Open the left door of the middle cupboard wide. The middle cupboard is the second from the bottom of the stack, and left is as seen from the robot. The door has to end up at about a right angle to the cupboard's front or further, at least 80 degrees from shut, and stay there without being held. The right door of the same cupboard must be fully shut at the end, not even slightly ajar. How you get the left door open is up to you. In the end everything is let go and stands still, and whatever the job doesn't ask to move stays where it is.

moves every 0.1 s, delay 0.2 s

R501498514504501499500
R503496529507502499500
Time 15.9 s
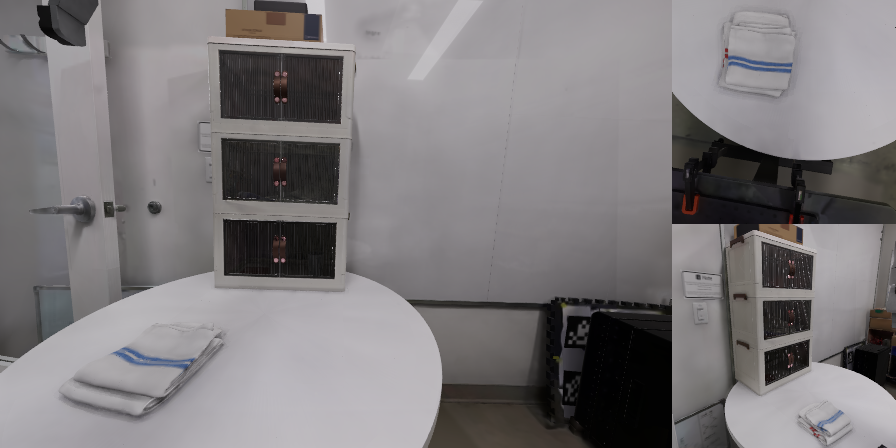C507 R433469297500600501600500502079e438382183

R504494549512504498490
R505494560514505497490
R504493565516505497493
R504494563515505497500
R505494564515505497489
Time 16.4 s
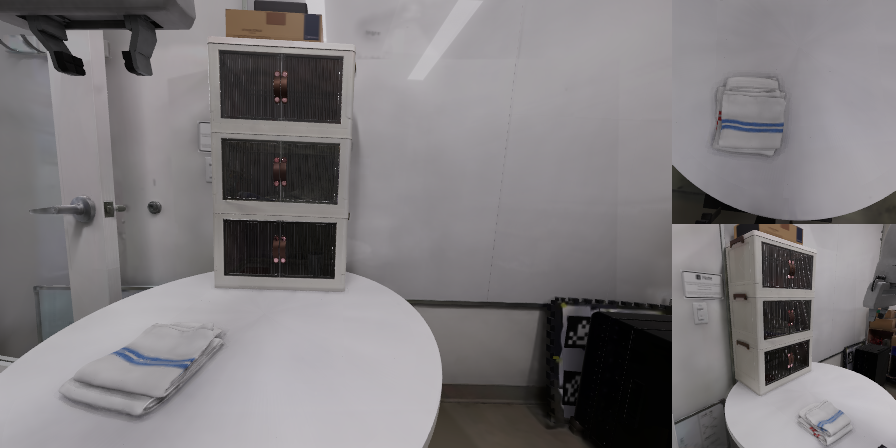C507 R435465321504597522600497495066e436379197

R504495564515505497500
R504496564516505497490
R505496564516505497500
R505497563516505497491
R504498565515505497500
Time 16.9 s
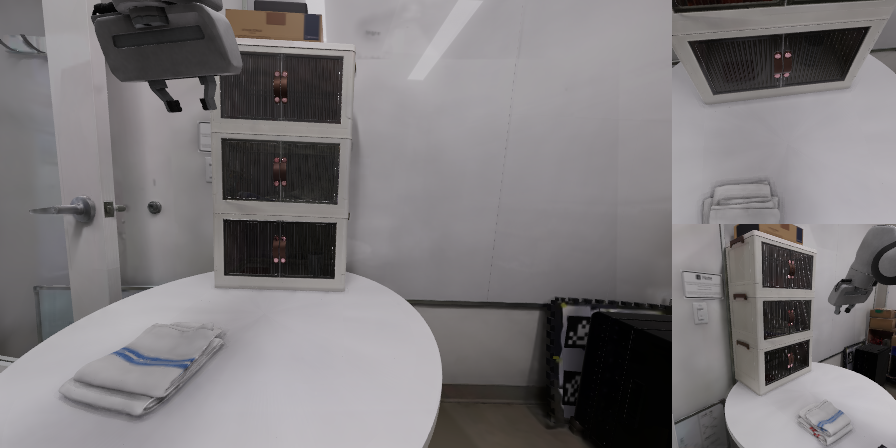C507 R437462354511587549599496485043e436378222

R505500565516505497495
R505500565516505497500
R507502565517505497500
R508505566517505497500
R507507558515504497500
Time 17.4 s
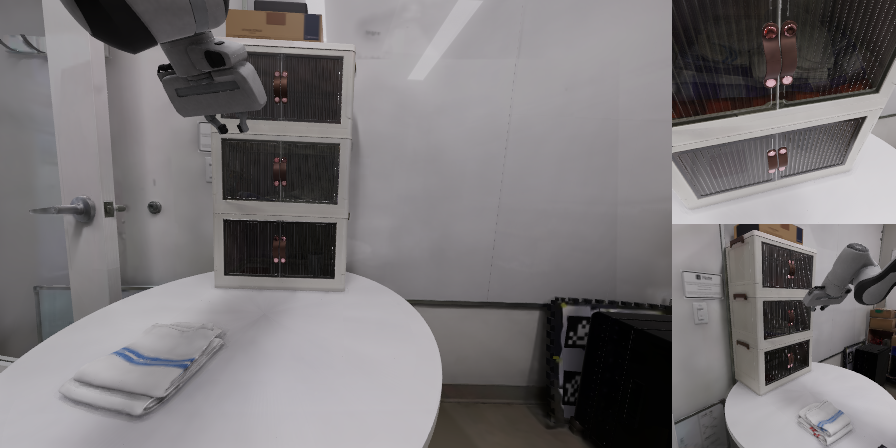C507 R440462386520569569597497475039e441385249

R507508550513504498500
R506508536510503499500
R506509528508502498500
R504507518505501499500
R503504512504501499500
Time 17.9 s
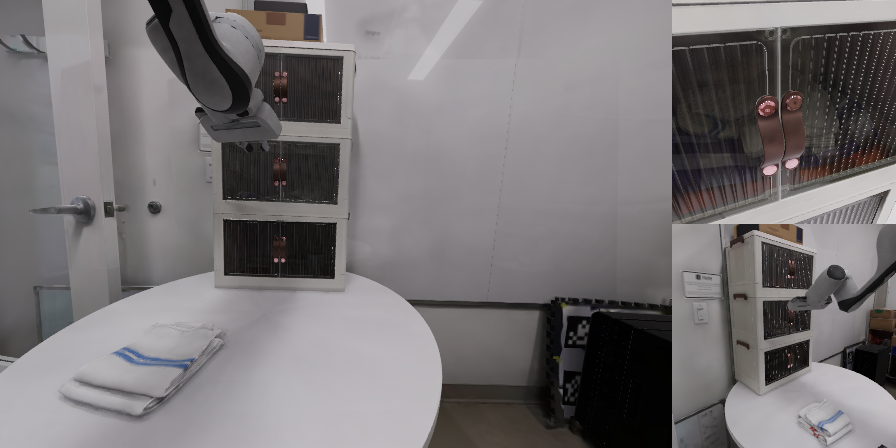C507 R444466409527553581595500469039e441397268

R501502505
R501501502
hold
hold
hold
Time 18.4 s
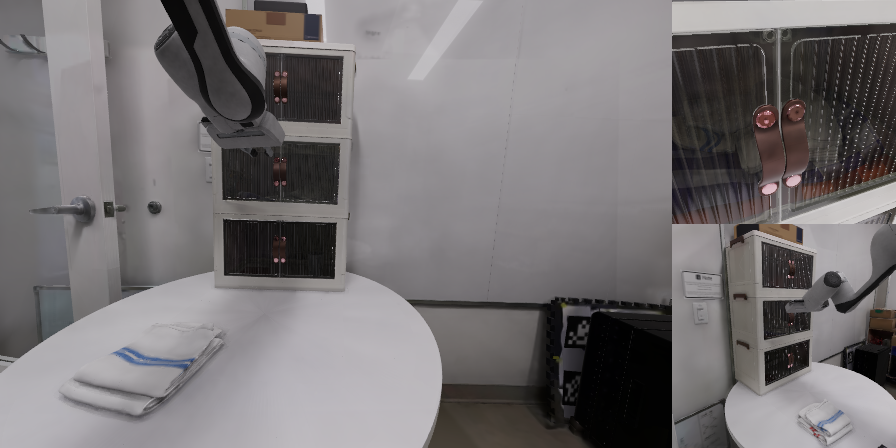C507 R444467412528550582595500468039e441402273

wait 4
R502505510
R504510521
R506516531
R507516533
R507513528
R507511523
R505508516
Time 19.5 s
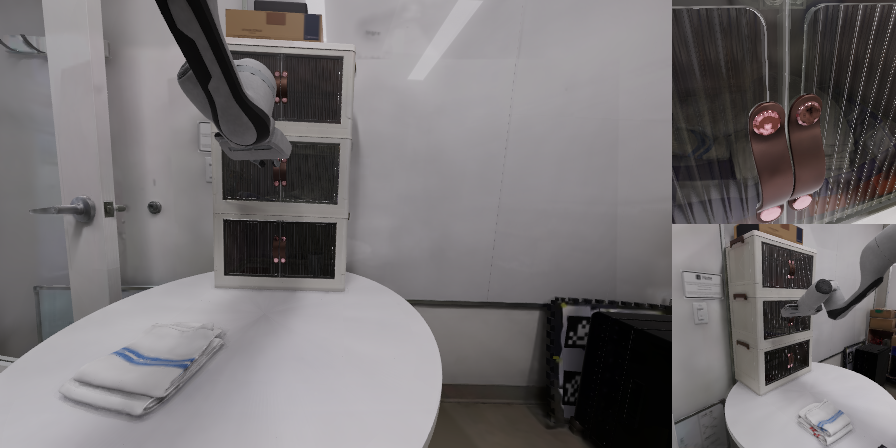C507 R447475425528550582595500468039e442411281

R504505512
R502502506
R501500502
hold
hold
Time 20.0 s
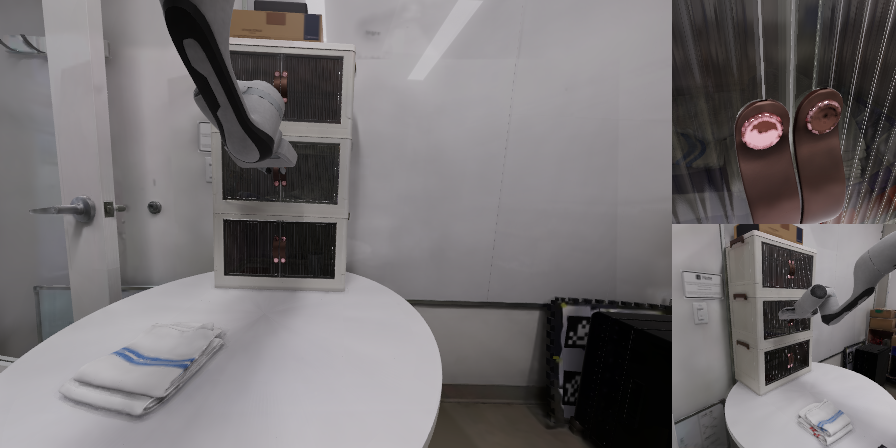C507 R449477430528550582595500468039e444419285

hold
hold
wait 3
R503500500
R505500501
R506500502
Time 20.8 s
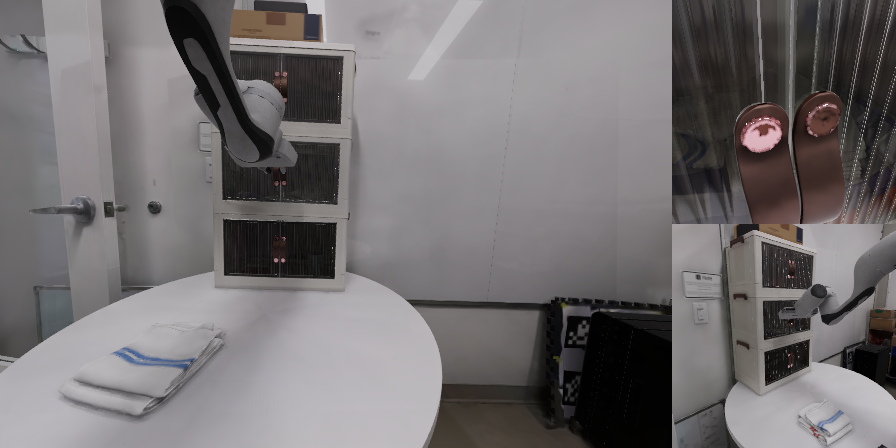C507 R449477430528550582595500468039e445419285

R505500502
R506500502
R507500502
R507500499500500500495
R506500496500501500495
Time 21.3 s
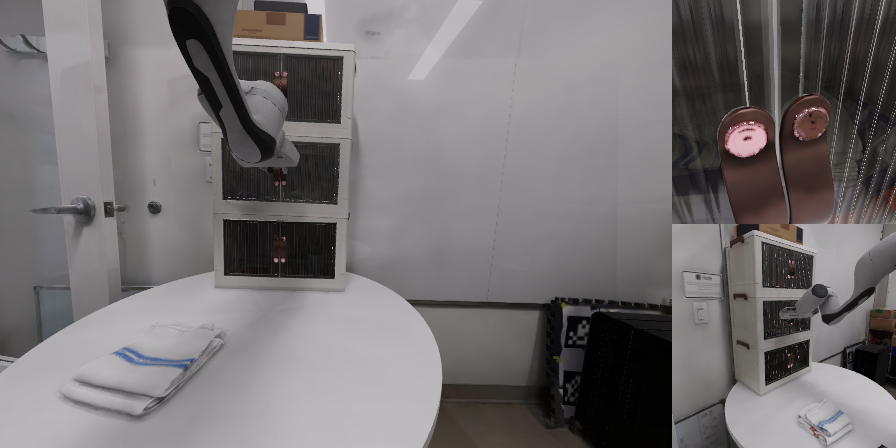C507 R450477430527550582595500469039e445418285

R505500490500501500495
R506500486
R502500481500501499495
R502500480500502499495
R497500475500502499495
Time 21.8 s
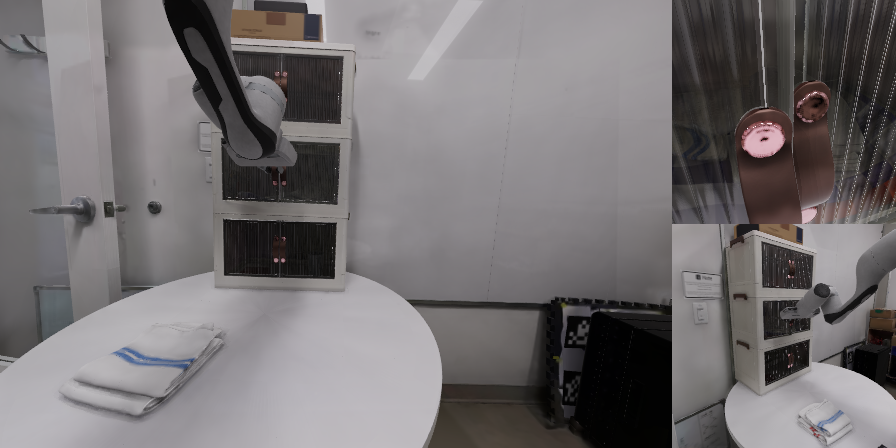C507 R449477425526551582595500470031e444414282

R497500473501503499495
R493500468501505500495
R489499467500508499495
R486499464499514499495
R483499464500517500495
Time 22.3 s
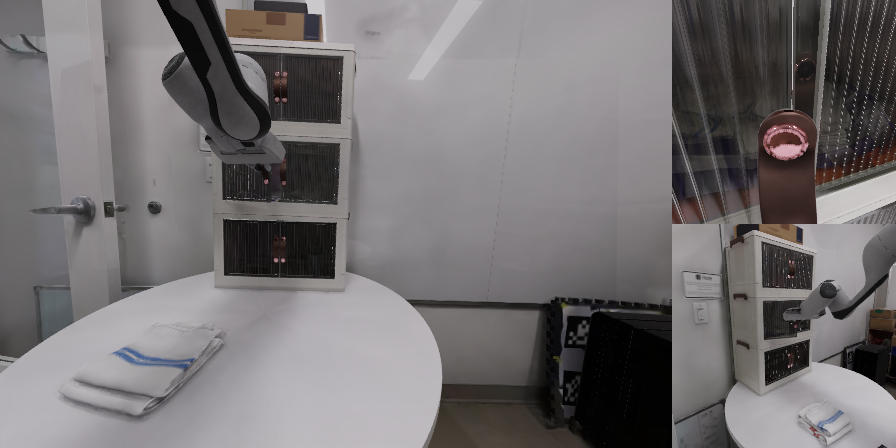C507 R442477412531550581593500464020e438404275

R479499467500520499495e487481479
R477499469500520499508e488486483
R474499473500521499500
R471499475500520499500
R469499479500521499500
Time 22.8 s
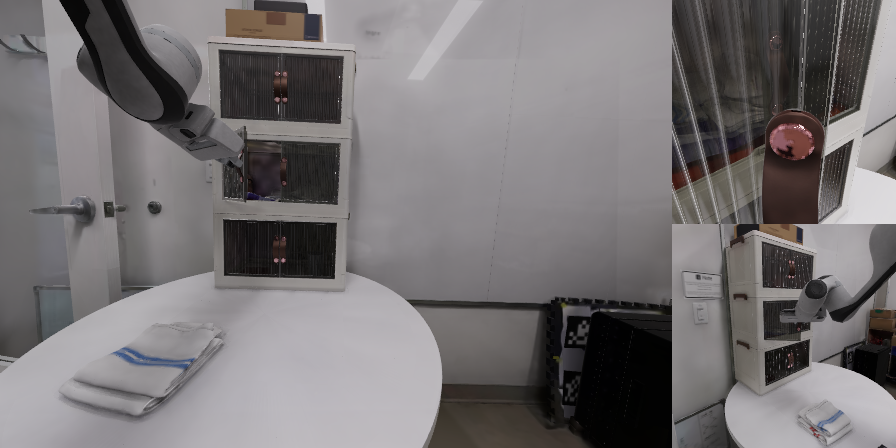C507 R428477397555550567577501436020e430396267

R468499482499521500500
R466499489499521499500
R463499491500521499500
R466499496500519499500
R470499499500516500500
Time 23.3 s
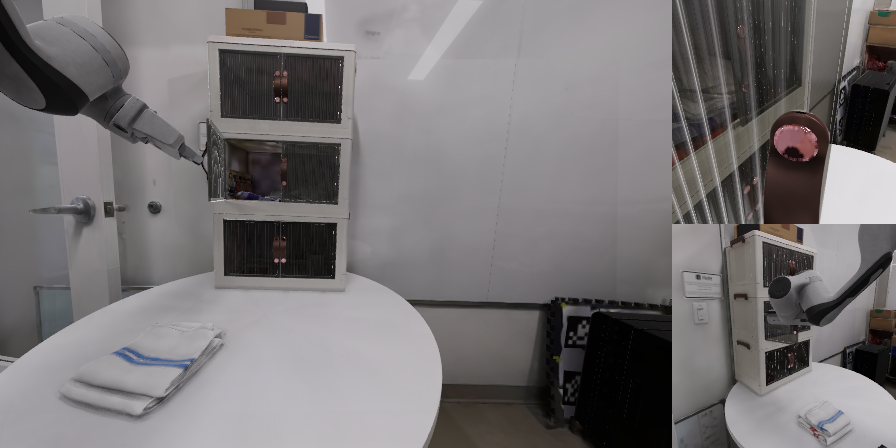C507 R410477389575550543550500413020e419401269

R480499501500511500500e476521509
R485499502500508499500e479518506
R492499502500504499500
R497499501
hold
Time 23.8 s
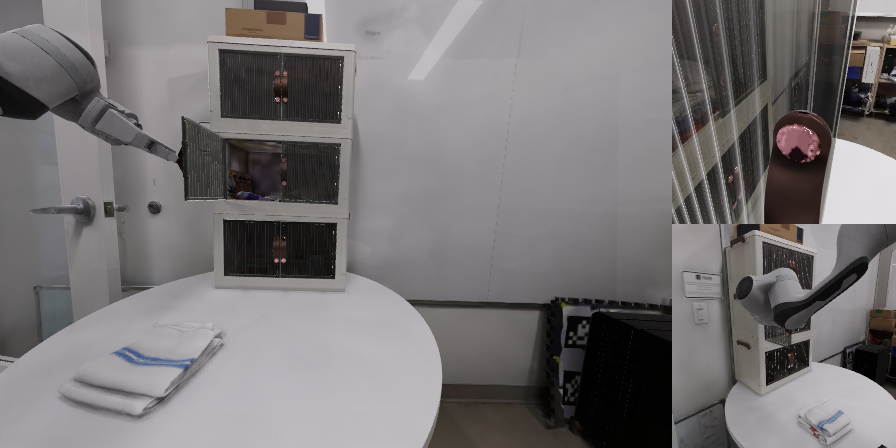C507 R399477389582550528533499406019e409410274

hold
hold
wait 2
R500499501501500500529
R500499501501500500529
R497498500501500500537
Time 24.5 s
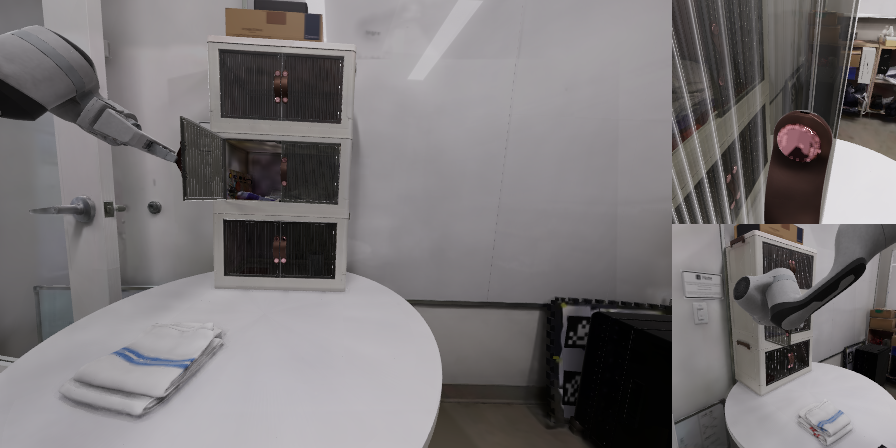C507 R399477389582550528533499406029e408411274

R495498499500500500518
R486492496500500500523
R479487492500500500511e486499492
R469481489500500500508e482499489
R466479487
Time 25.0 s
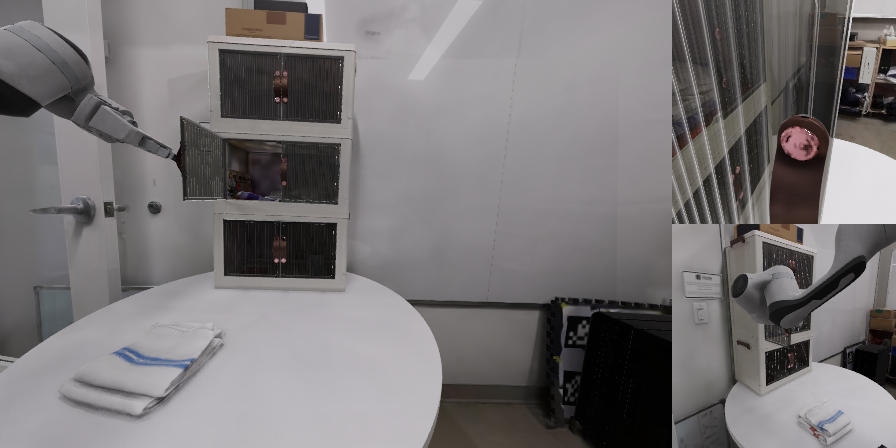C507 R395474388582550529533500406077e406411273

R474484491
R484490495
R494498499
R497500500
hold
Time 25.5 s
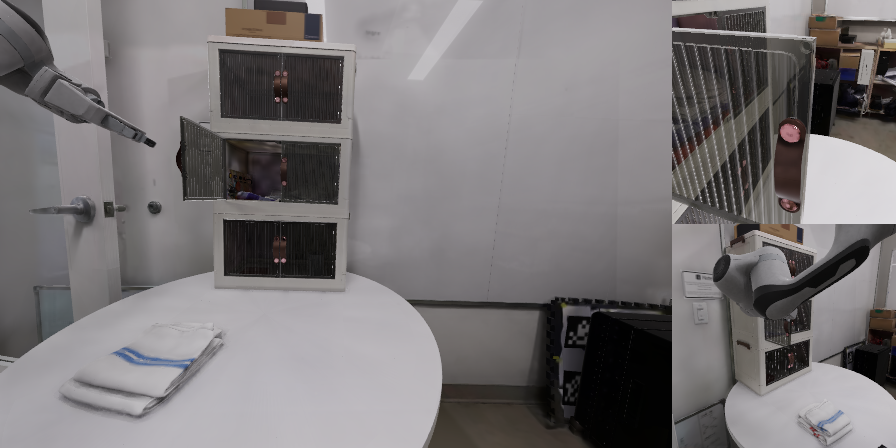C507 R383467384582550529533500406077e401411270

hold
hold
hold
hold
hold
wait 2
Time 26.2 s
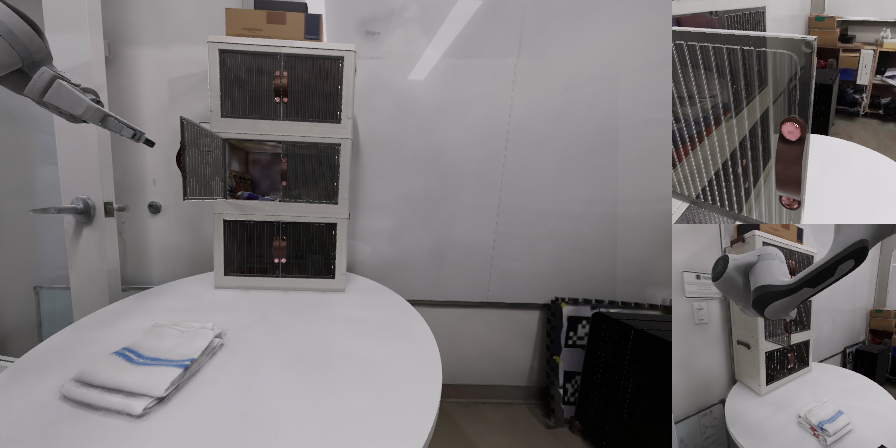C507 R383467384582550529533500406077e401411270

hold
hold
hold
hold
hold
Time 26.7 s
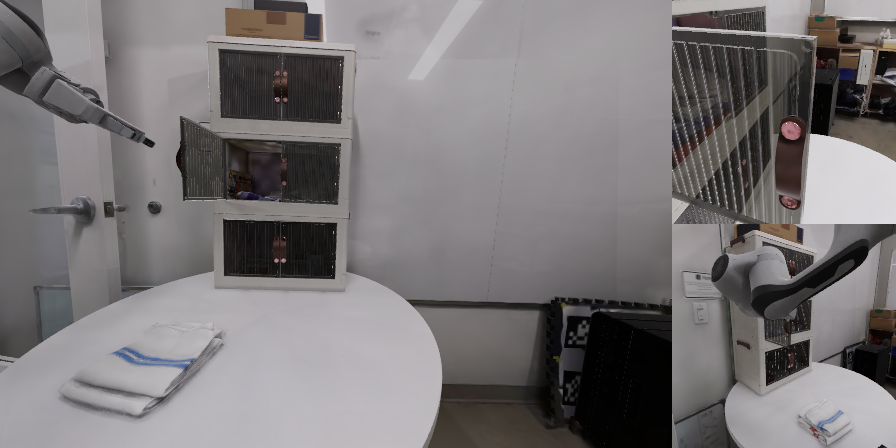C507 R383467384582550529533500406077e401411270

hold
hold
hold
hold
hold
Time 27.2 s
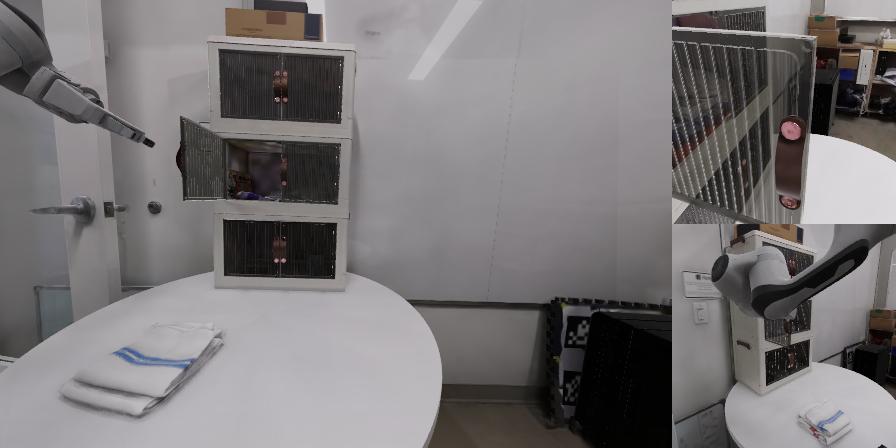C507 R383467384582550529533500406077e401411270

done
